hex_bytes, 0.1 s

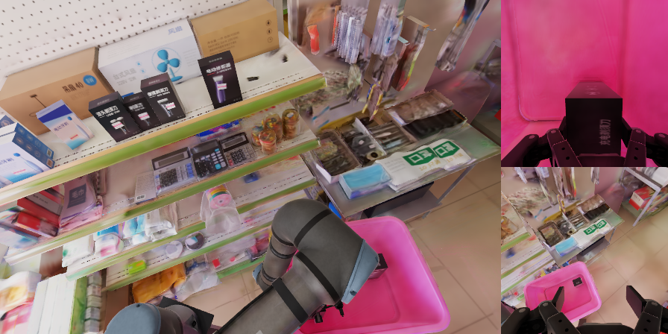R 415 327 180, 15 87 48, 96 0 -29, 88. L 68 1190 143, 0 100 0, 11 0 -99, 71. Camera 463, -13 80 59, 99 16 0

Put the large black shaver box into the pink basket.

8008008008008008000008107FC804800800800000
